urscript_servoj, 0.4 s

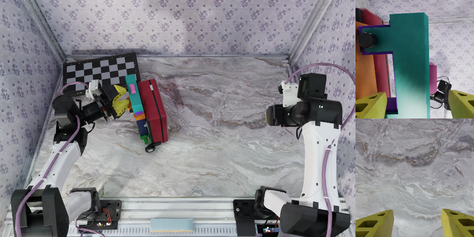R joints -11 65 78 -76 -6 -11, 242 -334 257, 47 1 -88, 2 -100 0, 45. L joints 2 63 34 30 62 -90, 304 172 284, 52 -85 -1, -1 -1 100, 57. Camera -170 -2 953, 50 0 -86, 0 -100 0
servoj([-0.1914, 1.1353, 1.3680, -1.3235, -0.1046, -0.1910]) # right
rq_move(131) # right
servoj([0.0318, 1.0992, 0.5863, 0.5307, 1.0775, -1.5674]) # left
rq_move(98) # left

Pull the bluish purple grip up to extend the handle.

rq_move(132) # right
servoj([0.0510, 1.1033, 0.6040, 0.4959, 1.1194, -1.5654]) # left
rq_move(95) # left
